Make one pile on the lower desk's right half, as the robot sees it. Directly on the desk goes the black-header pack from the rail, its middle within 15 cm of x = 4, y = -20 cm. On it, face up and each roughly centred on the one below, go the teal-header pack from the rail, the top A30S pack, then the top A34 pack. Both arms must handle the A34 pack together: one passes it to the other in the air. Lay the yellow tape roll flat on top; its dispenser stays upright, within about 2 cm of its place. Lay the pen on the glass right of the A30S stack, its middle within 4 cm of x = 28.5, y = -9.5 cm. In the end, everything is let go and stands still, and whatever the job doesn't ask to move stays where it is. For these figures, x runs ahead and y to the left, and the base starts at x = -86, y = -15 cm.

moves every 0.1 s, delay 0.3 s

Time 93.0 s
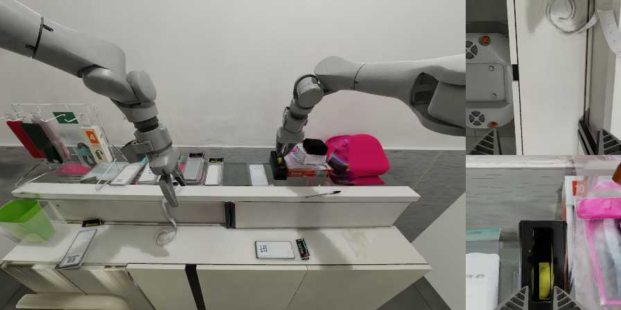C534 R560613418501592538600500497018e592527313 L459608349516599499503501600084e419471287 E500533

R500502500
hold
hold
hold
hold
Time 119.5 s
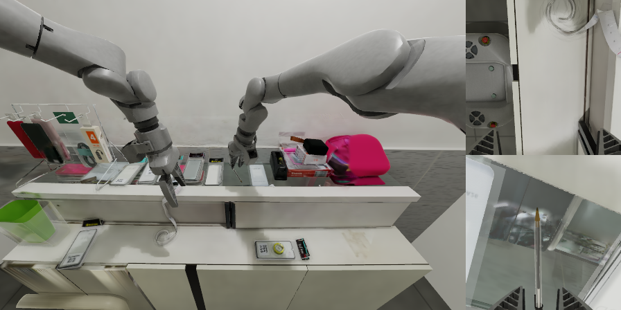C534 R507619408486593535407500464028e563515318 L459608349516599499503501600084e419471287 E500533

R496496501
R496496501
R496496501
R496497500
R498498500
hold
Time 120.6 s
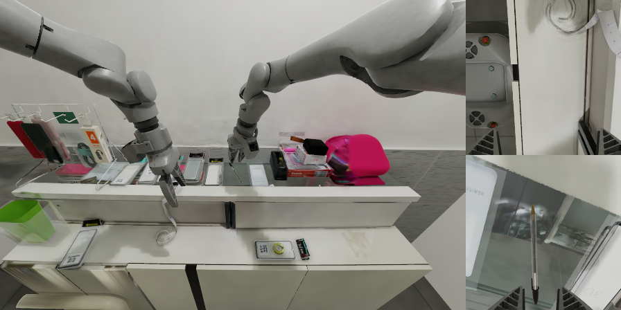C534 R506614407485592536407499464028e566508316 L459608349516599499503501600084e419471287 E500533

hold
hold
hold
hold
hold
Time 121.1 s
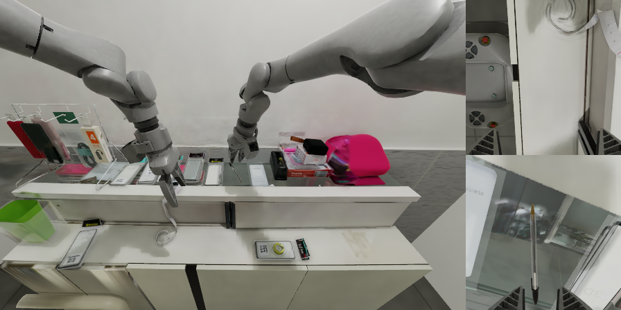C534 R506614407485592536407499464028e566508316 L459608349516599499503501600084e419471287 E500533

hold
hold
hold
hold
hold
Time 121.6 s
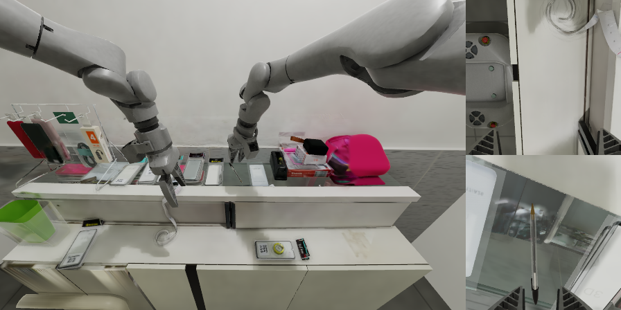C534 R506614407485592536407499464028e566508316 L459608349516599499503501600084e419471287 E500533

done
